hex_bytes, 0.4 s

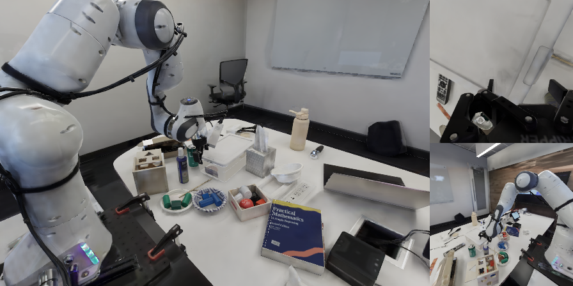R -69 540 915, 11 94 34, -30 35 -89, 88. Camera 658, -1 45 89, 100 3 0

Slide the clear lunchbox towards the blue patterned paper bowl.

7FC881912800800800000
